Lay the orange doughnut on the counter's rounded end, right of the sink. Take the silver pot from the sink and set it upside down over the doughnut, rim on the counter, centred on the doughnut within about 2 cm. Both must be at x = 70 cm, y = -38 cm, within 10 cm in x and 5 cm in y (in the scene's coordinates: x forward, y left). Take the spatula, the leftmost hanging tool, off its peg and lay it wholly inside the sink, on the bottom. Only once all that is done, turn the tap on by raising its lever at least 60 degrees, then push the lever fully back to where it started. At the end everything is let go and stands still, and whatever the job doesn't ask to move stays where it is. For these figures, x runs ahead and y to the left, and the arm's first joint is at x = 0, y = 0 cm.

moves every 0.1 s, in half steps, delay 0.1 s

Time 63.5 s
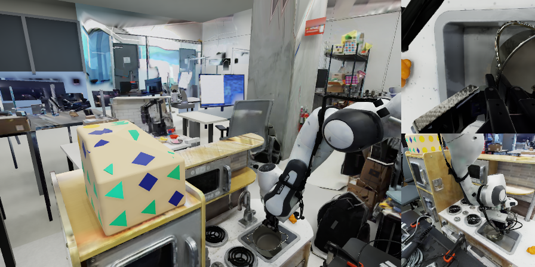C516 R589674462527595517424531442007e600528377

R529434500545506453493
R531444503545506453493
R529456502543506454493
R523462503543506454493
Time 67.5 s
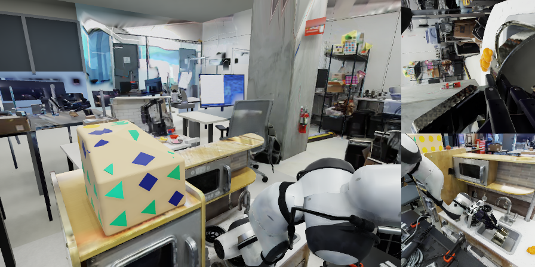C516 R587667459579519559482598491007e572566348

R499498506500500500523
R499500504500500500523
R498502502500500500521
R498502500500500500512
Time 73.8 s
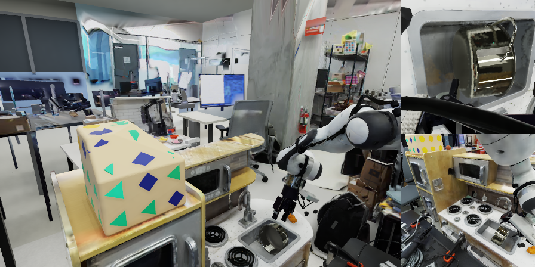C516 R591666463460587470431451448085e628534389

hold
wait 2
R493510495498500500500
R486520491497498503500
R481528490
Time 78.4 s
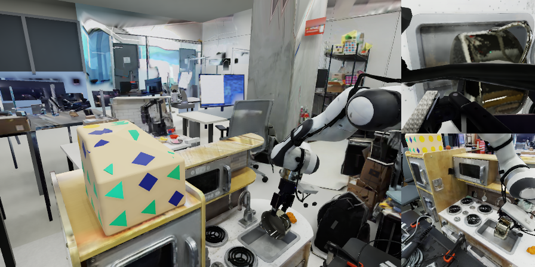C516 R588656461471593479425464444072e622519384

R521440520536500449490
R523436521536500449490
R527438519534500449490
R531440518534502451490
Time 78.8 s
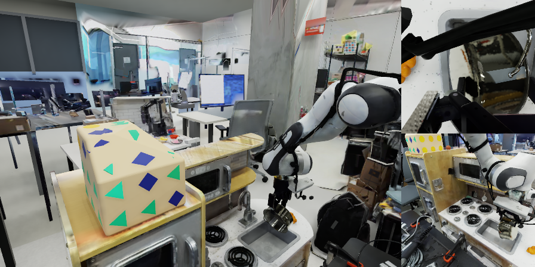C516 R590653465499600499420499439072e608513376

R533448519534502451490
R538454522534502451490
R541464530536502451490
R543476538538502451490
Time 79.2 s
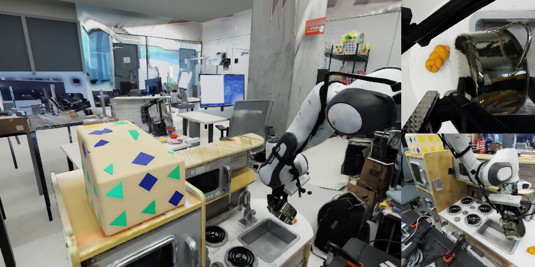C516 R594648467522596516424528441071e595513367

R550490548538502451490
R551500556540502448490
R556510567540500448490
R557516580542500448490
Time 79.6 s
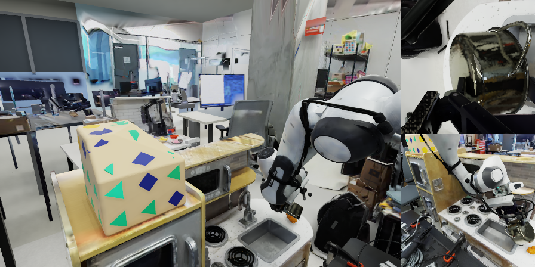C516 R601649471544584531433554449071e582523360

R552522589544498447490
R549524594544496447490
R535534584539496452490
R523542575534496460490
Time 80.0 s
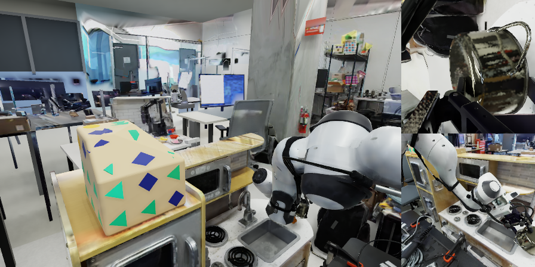C516 R612656478561566544447575460071e575544356

R504544556524498470490
R493538543516500480490e527578519
R485526532511502487490e528542525
R484516530508504492490
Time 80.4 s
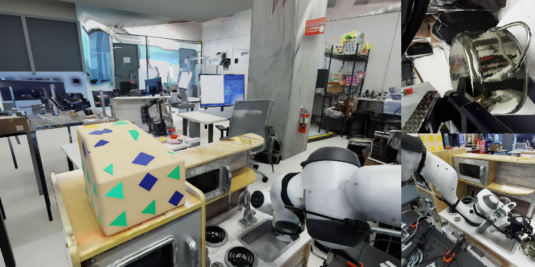C516 R615667483566554552458584466071e576563355

R488504527505506495490
R489500525505506497490
R492498520503508497490e524494534
R496500517503508495490e524490534
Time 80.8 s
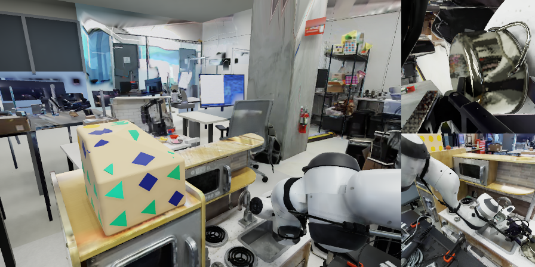C516 R615672484567552553460585467071e578567358

R493498514503508497490
R490496512502508502490
R490492508500508502514
R489490507500508502513
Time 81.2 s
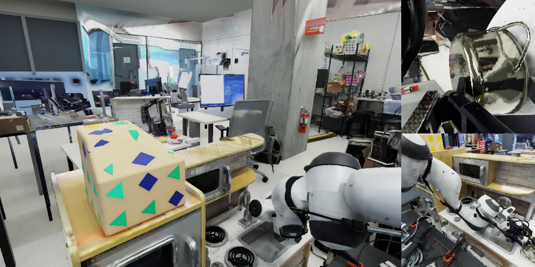C516 R616673486568550554462587469071e580568360

R495484503500510502513
R499476506500510502507e512462526
R489472496500510502500e505452521
R481466488500510502500
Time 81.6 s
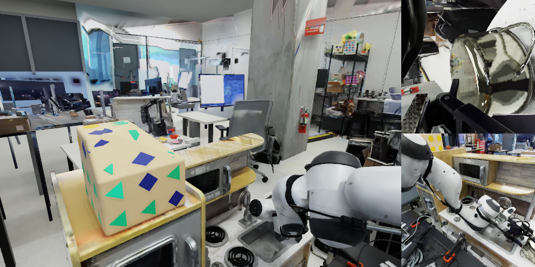C516 R617673486568550554461587469084e581567361

R490440474500518502500
R499414459502524502500
R495376433500528510500
R486348409496528519500e459306462
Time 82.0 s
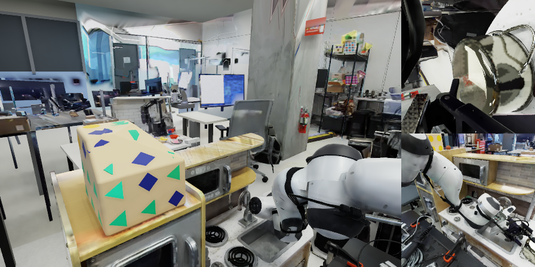C516 R616672484569551551458586470084e580563362

R436358385485514536489e468266450
R387378367475496553489
R364394358466482561483
R365398354462474562492
